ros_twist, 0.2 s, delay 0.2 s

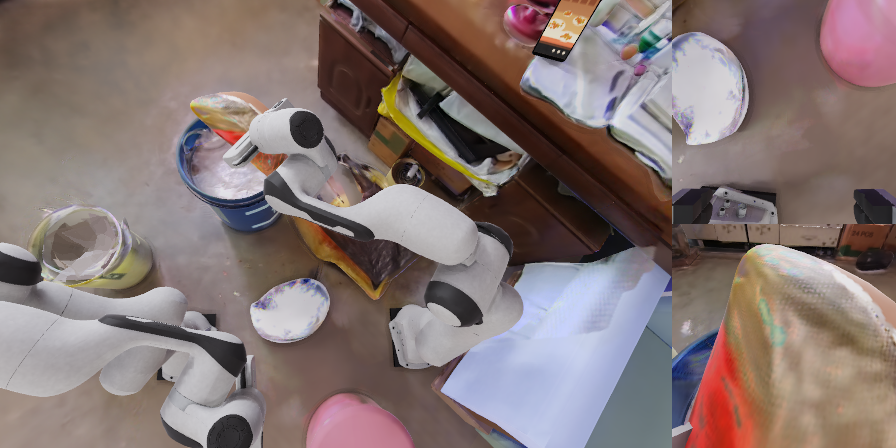R 485 160 453, 40 50 -77, 78 -62 0, 61. L -147 144 305, 0 0 -100, -100 -10 0, 78. Camera 33 42 1200, 28 -13 -95, -3 -99 12

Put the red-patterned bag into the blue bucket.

right_twist: {linear: {x: -0.018, y: 0.097, z: -0.083}, angular: {x: -0.04, y: 0.05, z: 0.01}}
right_gripper: {position: 0.056}
left_twist: {linear: {x: 0.000, y: 0.000, z: 0.000}, angular: {x: 0.00, y: 0.00, z: 0.00}}
left_gripper: {position: 0.078}
